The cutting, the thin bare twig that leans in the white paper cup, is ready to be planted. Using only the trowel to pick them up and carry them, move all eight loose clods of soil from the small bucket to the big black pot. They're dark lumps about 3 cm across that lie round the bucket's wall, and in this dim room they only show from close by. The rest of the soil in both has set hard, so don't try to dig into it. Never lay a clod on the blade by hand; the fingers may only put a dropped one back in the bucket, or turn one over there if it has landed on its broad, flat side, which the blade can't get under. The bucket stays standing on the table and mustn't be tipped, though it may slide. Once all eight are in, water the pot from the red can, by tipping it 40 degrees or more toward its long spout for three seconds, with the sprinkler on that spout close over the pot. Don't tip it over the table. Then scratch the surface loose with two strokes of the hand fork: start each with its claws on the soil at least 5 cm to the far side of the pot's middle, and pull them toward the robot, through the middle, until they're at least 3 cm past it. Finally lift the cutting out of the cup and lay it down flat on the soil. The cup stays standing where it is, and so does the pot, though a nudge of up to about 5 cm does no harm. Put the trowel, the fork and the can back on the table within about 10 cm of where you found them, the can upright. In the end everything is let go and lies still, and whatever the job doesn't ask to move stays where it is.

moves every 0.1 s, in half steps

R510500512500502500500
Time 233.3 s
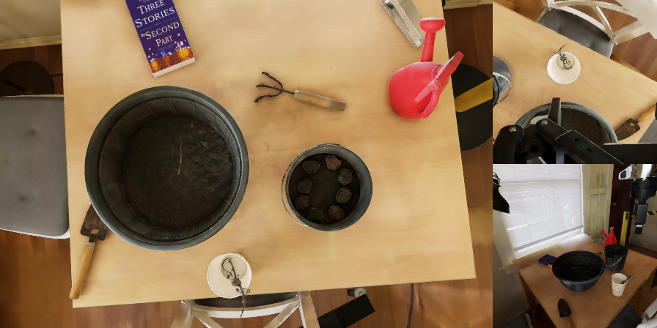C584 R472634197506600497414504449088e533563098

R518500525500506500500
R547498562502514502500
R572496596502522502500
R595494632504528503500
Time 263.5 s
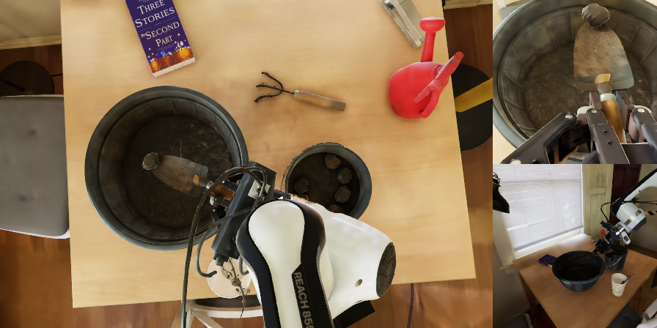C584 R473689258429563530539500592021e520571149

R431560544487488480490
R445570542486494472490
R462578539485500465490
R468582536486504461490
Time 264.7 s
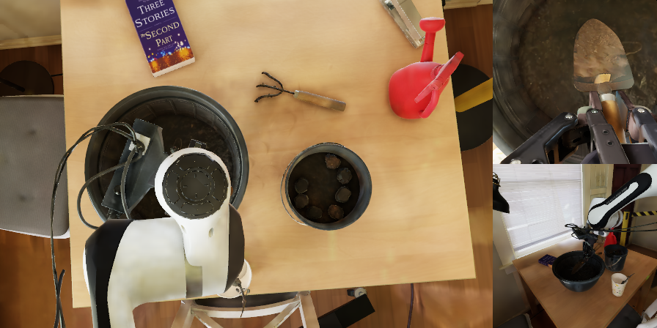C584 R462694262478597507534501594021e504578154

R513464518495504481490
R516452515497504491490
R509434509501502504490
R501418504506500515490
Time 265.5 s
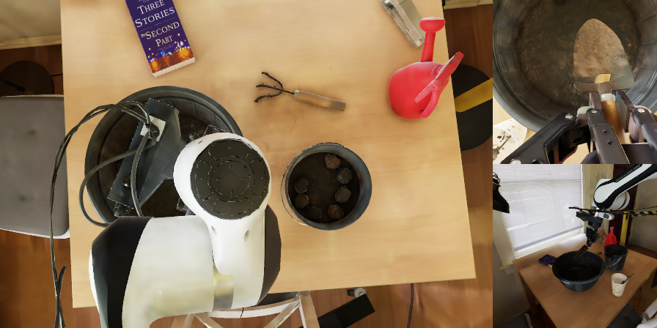C584 R472674264473596510536500593021e512572147

R589482475504492517490
R607496474502490512490
R628508473502488510490
R642514473502488510490
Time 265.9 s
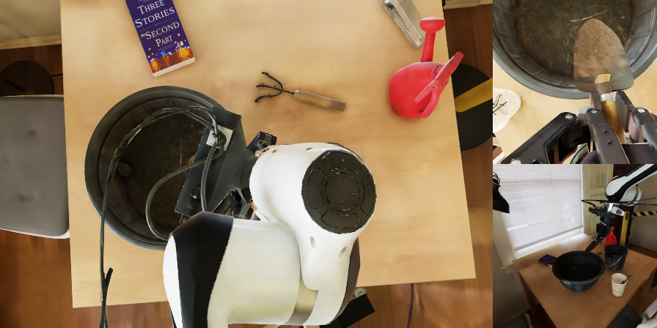C584 R492672261469595510532501595021e519569143

R650514474502488510490
R652514475503488509490
R649512478503486509490
R646512482503486509490
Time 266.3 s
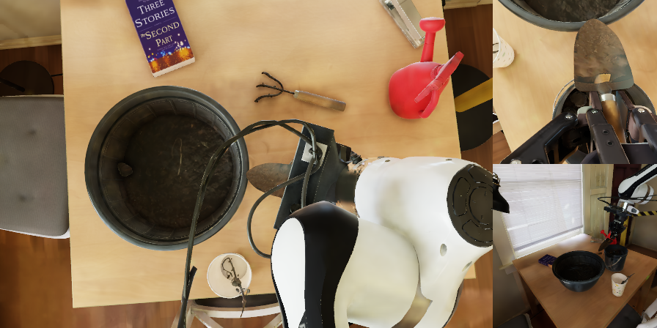C584 R519674256466594508527502596021e525568141

R642512487503486509490
R639512491505488507490
R617518500505488505490
R600524509503490505490
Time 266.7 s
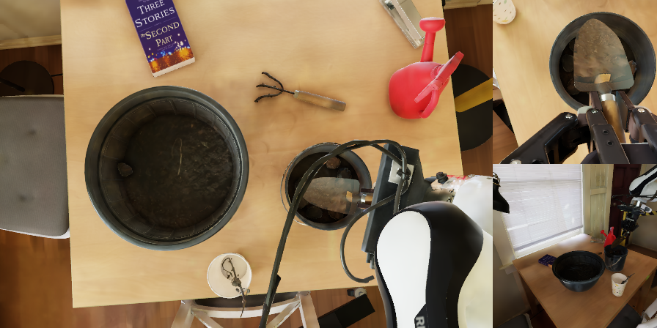C584 R542675251464593507522502597021e530568141

R568540518502492502490
R548554528500492500490
R523572532501494496490
R507586535501494494490
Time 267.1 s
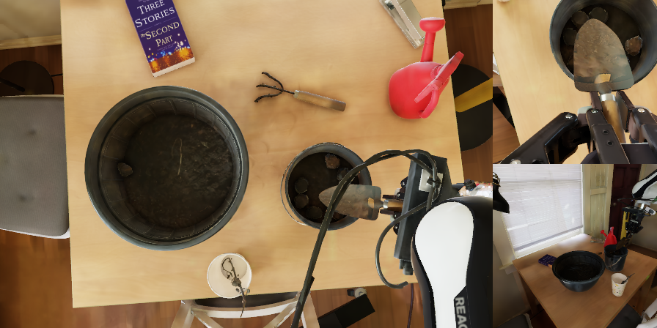C584 R551681248463593505520503598021e531569145

R496586538501496492490
R492582541503498490490
R482570542504498488490
R476558539506500489490
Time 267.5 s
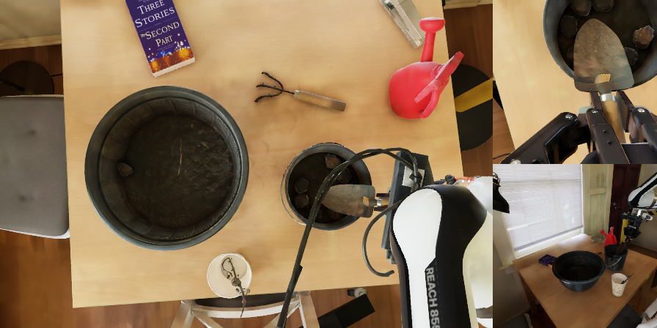C584 R550691250466594503519504598021e529572150

R470546536507500497490
R469540534506502503490
R473534530507502507490
R477532531509500507490
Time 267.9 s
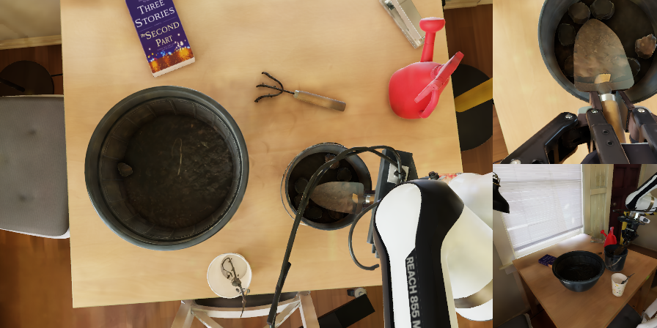C584 R547695251465594503519504598021e528573153

R484528528507500505490
R490524527506500503490
R494520525
R494518525506500499490
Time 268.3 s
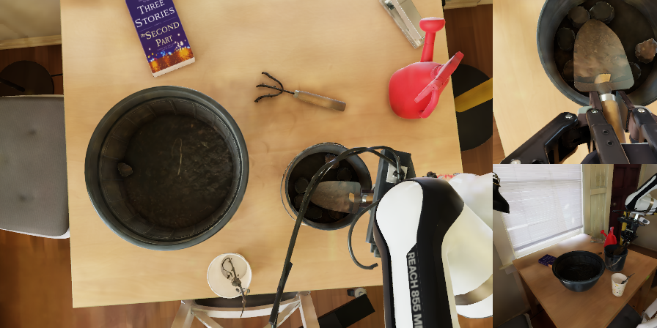C584 R546696251463593503519504598021e528574154

R494516525506500499490
R494516525506500499490
R495516521
R500512516
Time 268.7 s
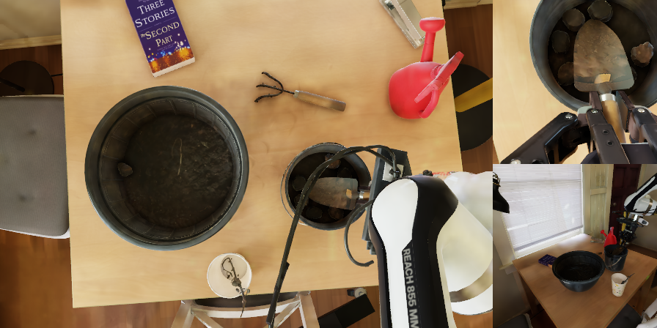C584 R545697253463593505519502598021e528574154

R502506512
R503500509
R503496507
R501496504
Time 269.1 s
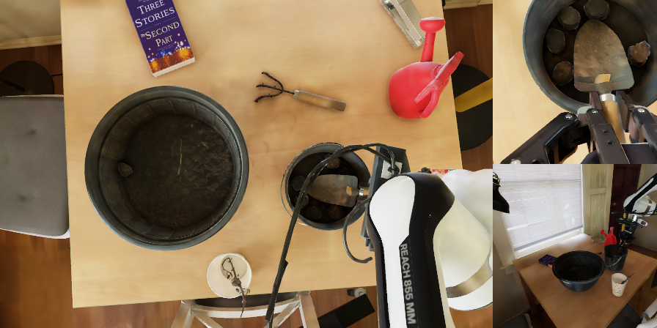C584 R545698254464593506519501598021e528575155

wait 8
R498502500
R498504502500498498490
R495508503
R493512505
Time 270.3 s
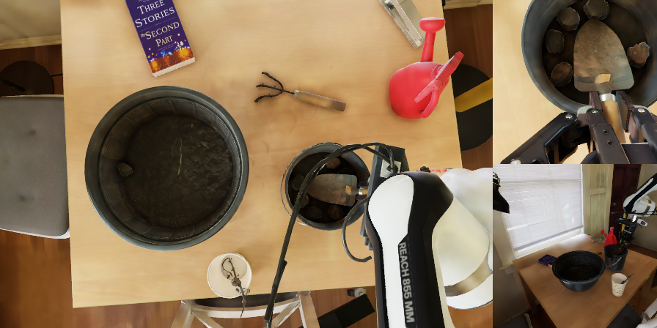C584 R544698254464593506518501598021e528575156

R489514506502498500490
R487514508502500502490
R485512508503500505490
R487510508503500505490
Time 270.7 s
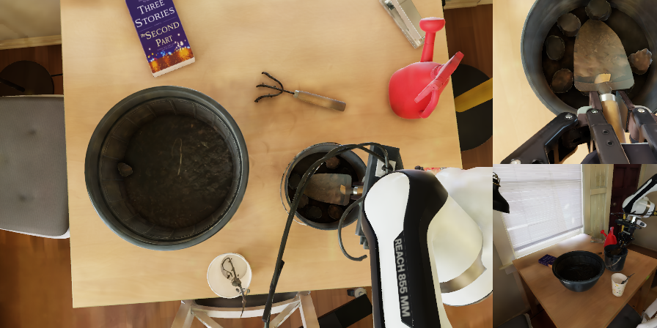C584 R542700255462592506518501598021e528576157

R485508506503500507490
R481508507503500509490
R479506507501500508490
R477506505501498508490
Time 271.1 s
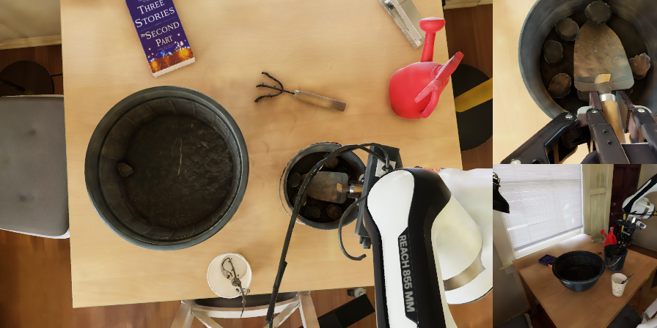C584 R540700256459591508519500598021e528576157

R486504502501498506490
R492502501
hold
hold
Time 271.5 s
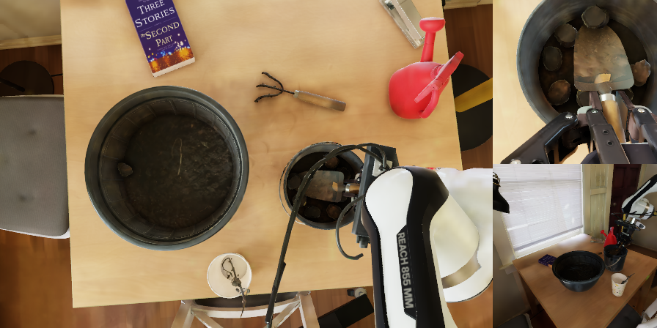C584 R539701256457590508518500598021e528577158

hold
hold
hold
hold
hold
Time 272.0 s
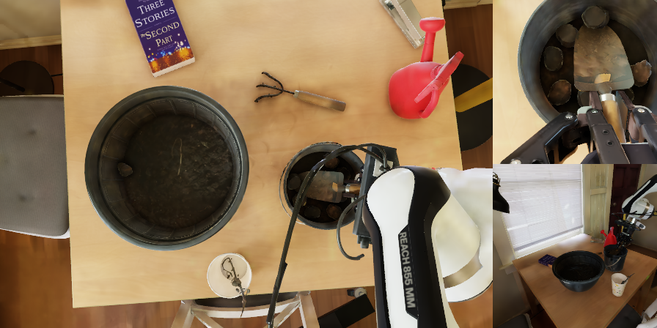C584 R539701256457590508518500598021e528577158

hold
hold
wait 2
R504496499499500504490
R509494497500500510490
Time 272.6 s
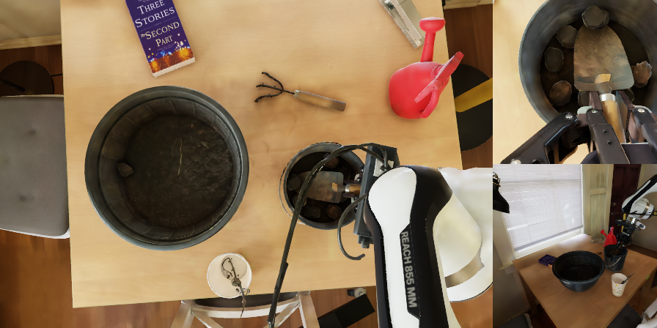C584 R539701256455589508518500598021e528577158

R510492498502500516490
R514494498503500521490
R512494500504500525490
R510496502504500525490
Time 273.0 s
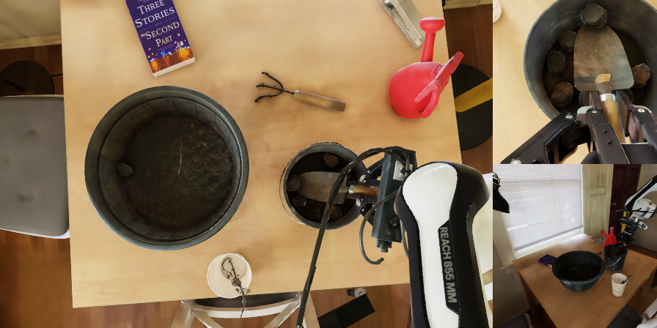C584 R540699255446583509518501598021e531578159

R510496502504500525490
R508498501504500525490
R510498502504500525490
R512498500502500525490
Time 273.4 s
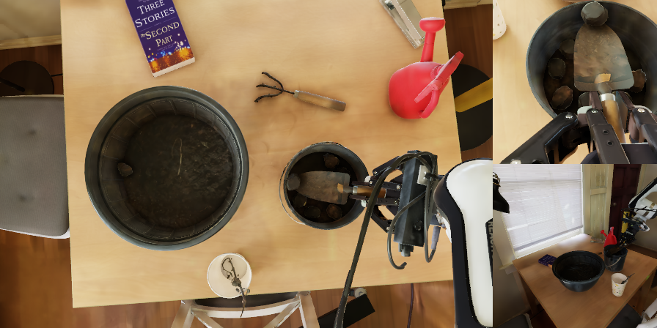C584 R542698255434575511518501598021e535580161

R516496498502500525490
R520494499503500523490
R518480501501500518490
R516468500502500516490
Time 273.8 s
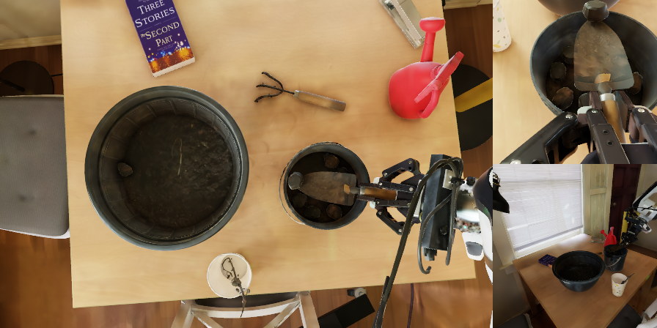C584 R544696255426566512517501598021e539582164

R510462502500500512490
R506464501501502508490
R502478500
R498488498
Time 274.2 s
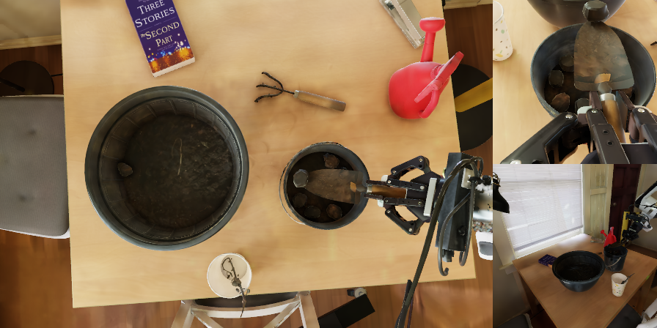C584 R546691256423562513517500599021e541583163

R497494493
R497496493
R497496493
R497496493
R497496493
R497496493
R497496493
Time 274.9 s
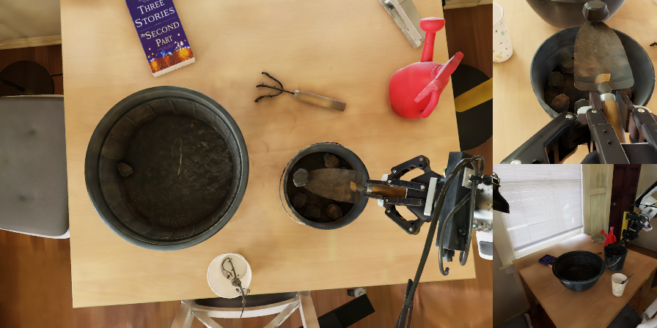C584 R546691256423562514518500598021e541583163

R497498493
R497500493
R499502494
R499504496
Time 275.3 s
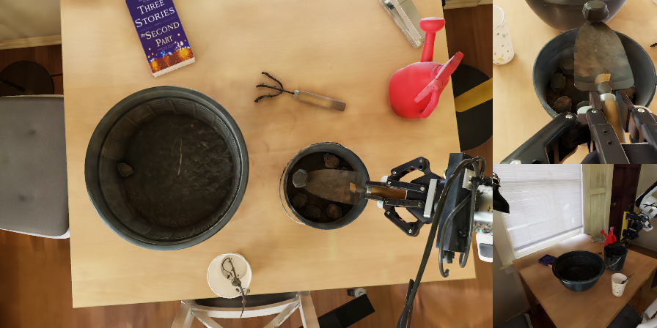C584 R545690255423562514518501598021e541582163

R500504498
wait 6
R504502501
R504502503
R504502503
hold
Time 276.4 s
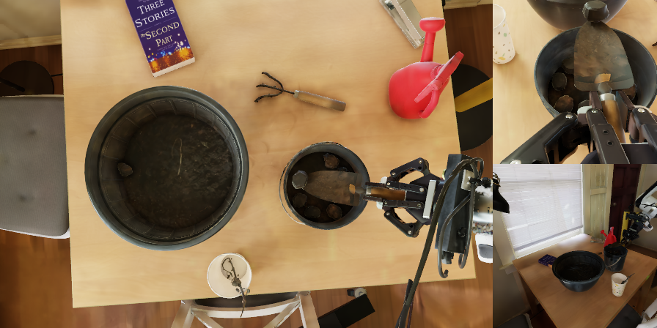C584 R545691255423562513518501598021e541582162

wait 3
R485500504500498500490
R473500506
R433500512500494500490
R400500517500492502490
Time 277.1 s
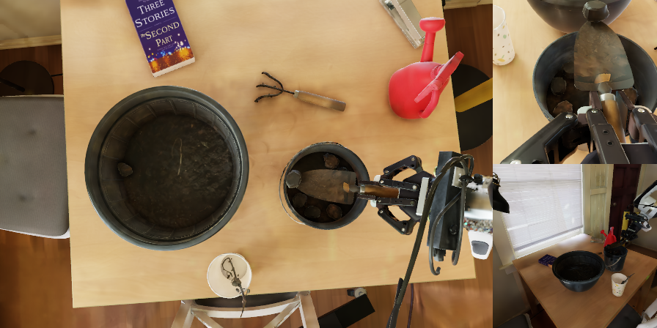C584 R541691256423563512516501599021e539582163

R369498521498492502490
R353498522498494502490
R349498521500494502490
R349496521499496504490
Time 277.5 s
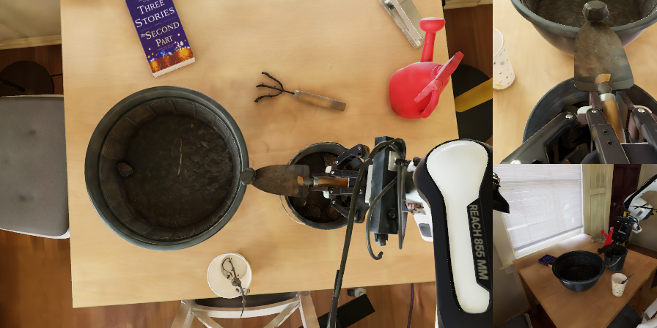C584 R519691259423564506509502600021e533581163

R353496520499496504490
R355496522499496504490
R357496523499496504490
R355496524499496504490
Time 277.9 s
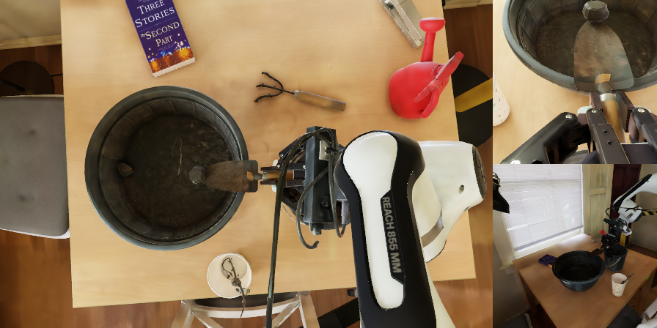C584 R496691262423564501503502600021e526581163

R358496529501496504490
R359498533501496504490
R377508536500498500490
R393522536499498496490
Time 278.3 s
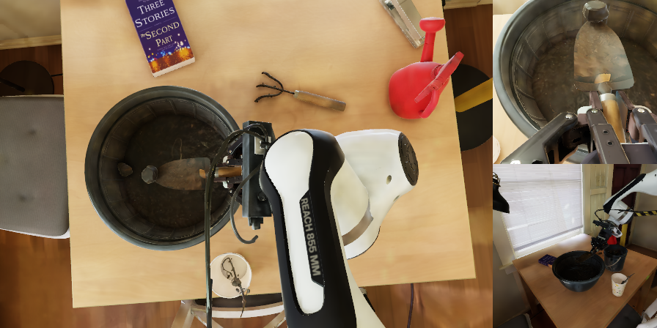C584 R475690263424565499499501600021e520581163

R418538534498500488490
R439552531499500482490
R460566526498500473490
R473574520497500467490
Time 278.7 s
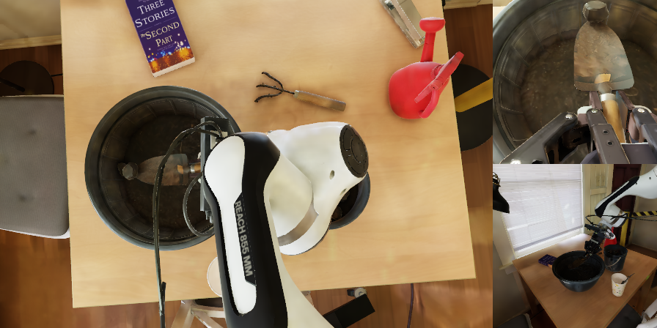C584 R466695266432573499498500600021e514583165

R481566517498500463490
R487556516498502461490
R489526517499502453490
R490502515500502447490
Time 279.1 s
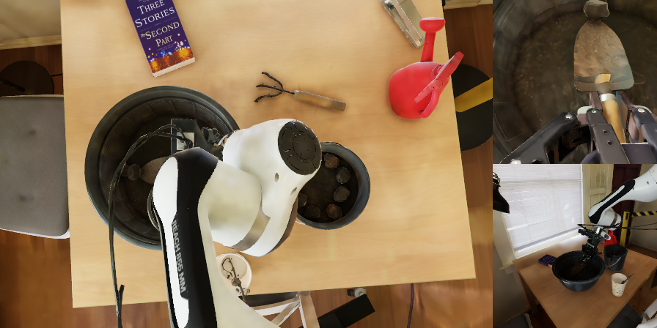C584 R463701266449586498498501600021e508584164

R484484514501502443490
R478476511501502443490
R491470509501504454490
R505470507500504462490
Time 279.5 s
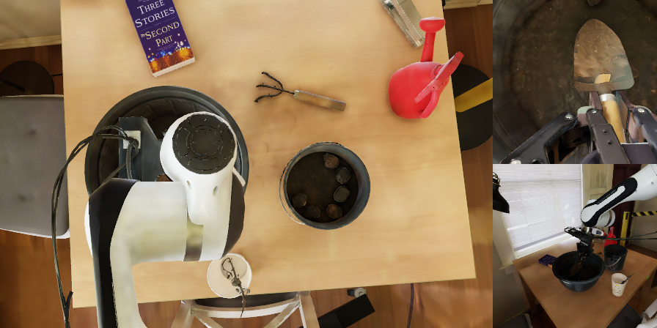C584 R459697267474597501498498600021e501584160

R530460505498504473490
R546448501495502481490
R545432497492502497490
R535420493491500509490
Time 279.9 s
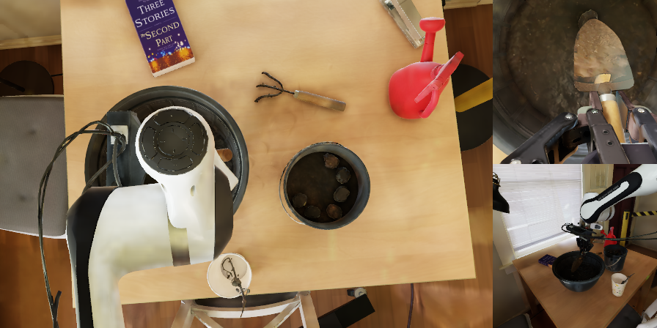C584 R463688269482598503499497600021e501582157

R534416489491498519490
R534416487490496525490
R549428485490492527490
R561442483490488525490
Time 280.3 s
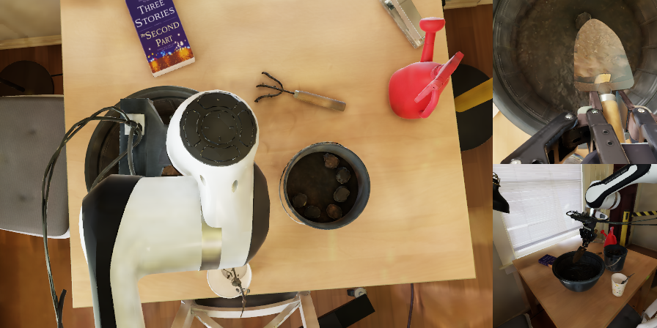C584 R469675269474596502500498600021e507577155

R584466482491484521490
R598484481491482517490
R623502478492478515490
R641514477492476513490
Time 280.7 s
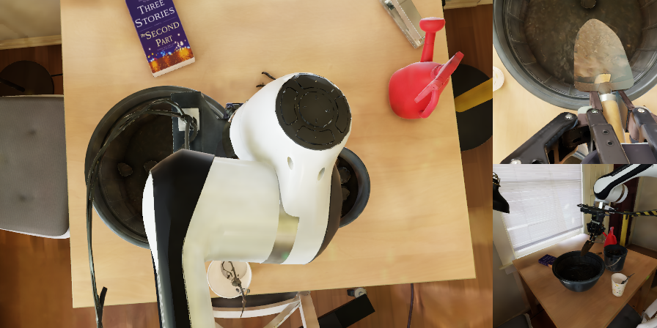C584 R486671269469595499492499600021e513576154

R656518475494474511490
R659520476494474511490
R657518477494474511490
R655518479494474511490
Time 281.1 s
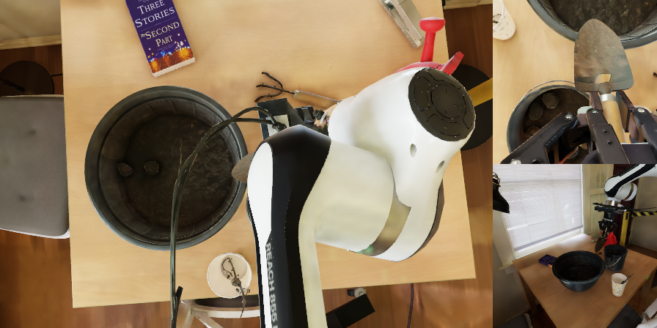C584 R512673267467594494482499598021e520576156

R652520485494474511490
R653522493495474509490
R637524501493476509490
R623526505493476507490
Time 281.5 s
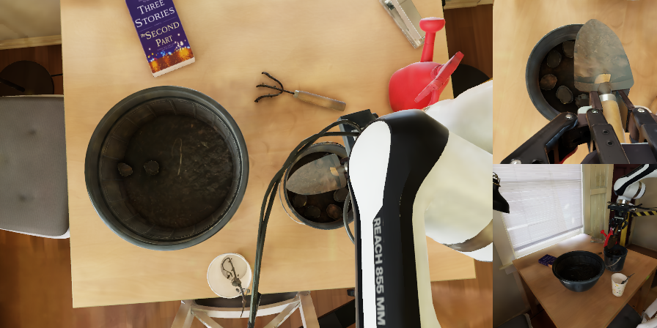C584 R536674264466593491472499596021e526578159

R592538508493480505490
R570548509495482505490
R542566506495486503490
R523578506495488503490
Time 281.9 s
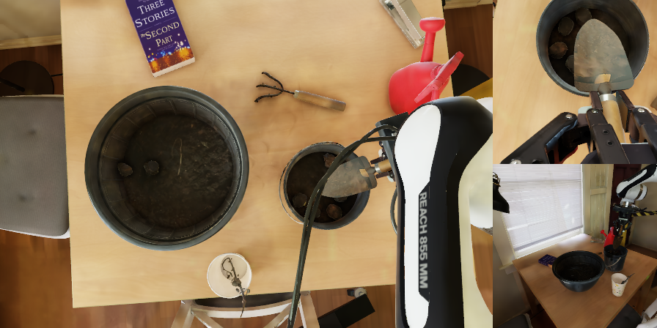C584 R548680264466593488466500594021e529582164

R507584505498490502490
R498588510500494500490
R489578506503496496490
R480568501503496496490
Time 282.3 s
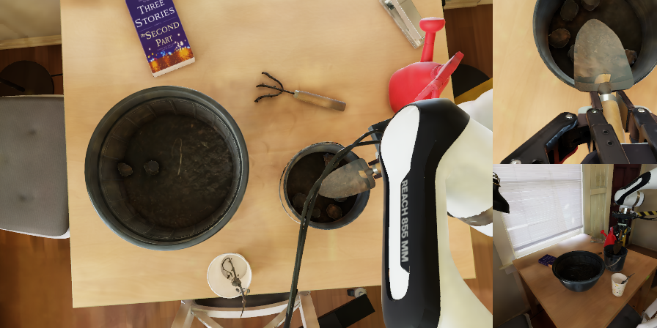C584 R549691264469594486465502594021e529585168

R473552494
R471542490501496506490
R476534488498498510490
R477530488498500514490
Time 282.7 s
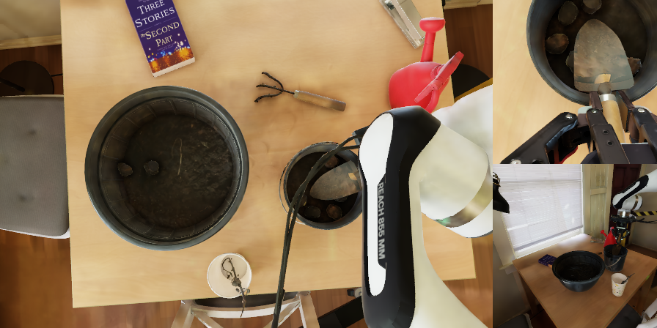C584 R545695263470594486464502593021e527585168

R485524494498500512490
R488520496498498510490
R492518499499498508490
R492516499499498508490
R492516499499498508490
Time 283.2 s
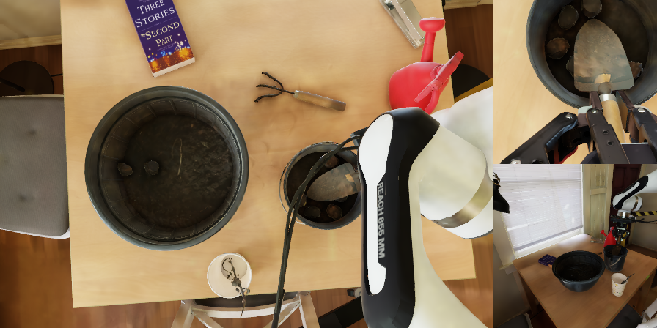C584 R544696263469594486464502593021e527585168

R492516499501498508490
R494514497499498508490
R498510498
R500504498
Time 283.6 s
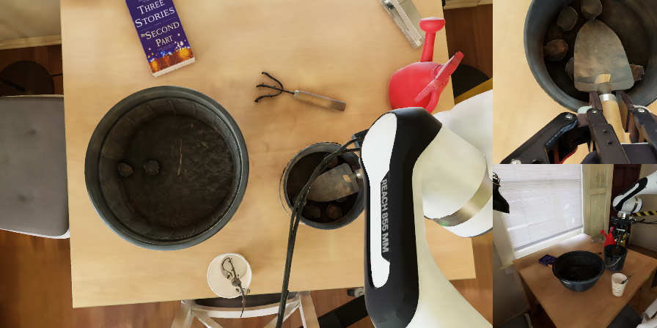C584 R544698263466593486464501593021e528586169

hold
R498494502
R498492502
R498494502
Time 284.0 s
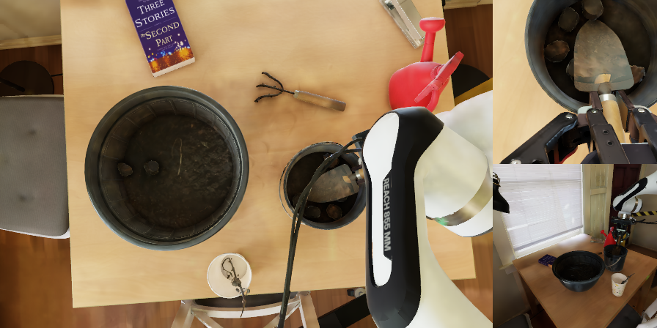C584 R544698263465593485463501593021e528587169

R500496502
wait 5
R502502498500500498490
R501506496
R499510494503498496490
R497514491
R491518491500498498490
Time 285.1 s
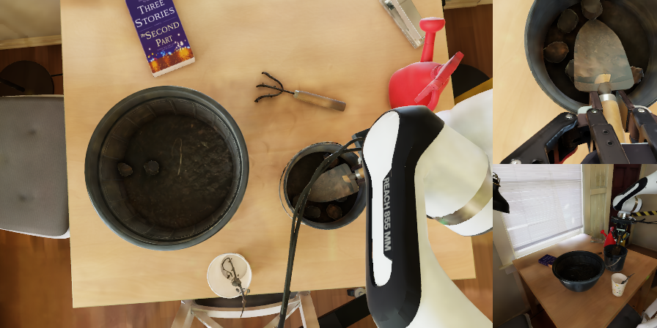C584 R543698263465592485463501593021e528587169

R486520488500498500490
R482518487500498502490
R480516487499500504490
R480512487499500506490
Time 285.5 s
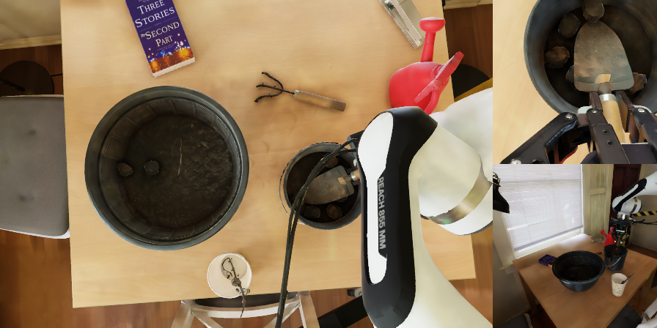C584 R542700262464592484462502593021e528587170

R480510487499500508490
R476510484498500510490
R474510482498500512490
R476508484497498510490
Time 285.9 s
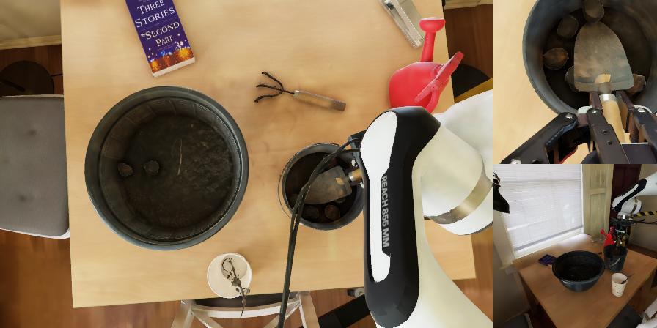C584 R541700262462591484463501593021e528587170

R478508485499498508490
R482506487499498506490
R484506487
R484506487
R484506487
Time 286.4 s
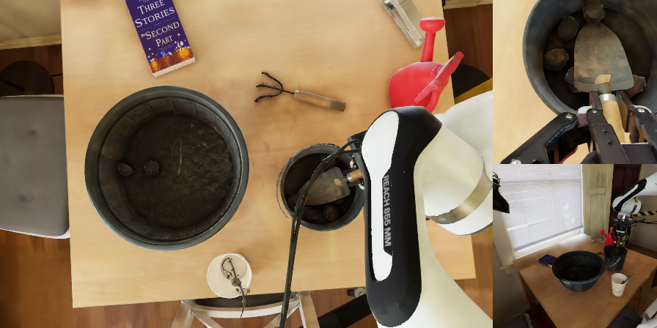C584 R540700261460590483463501593021e528587170

R486506488
R489504490
R495502491
R499500494
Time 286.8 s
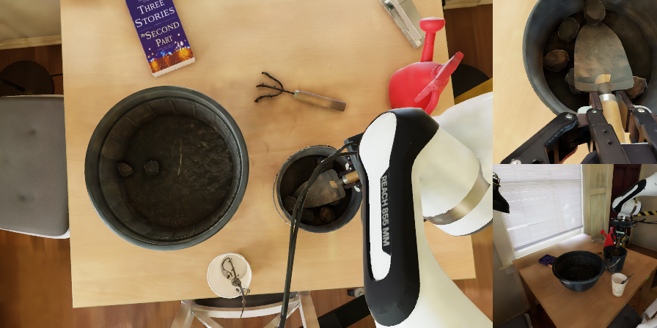C584 R538701260459589482462501593021e528587170

R501500496
R506496499
R510496502
R510496503
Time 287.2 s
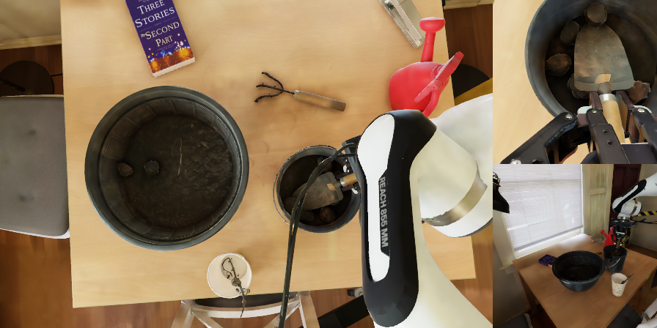C584 R537701259458589482462501593021e528587170

R509496505
R509496505
R507496505
R506498503
